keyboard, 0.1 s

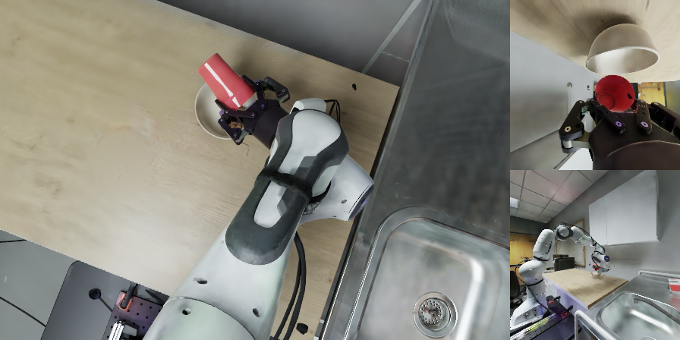R -44 727 256, -62 41 67, -73 0 -68, 70. Camera 869, 0 99 13, 100 0 0

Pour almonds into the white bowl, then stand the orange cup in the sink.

> d10 r2 s10 k2 l1 x40
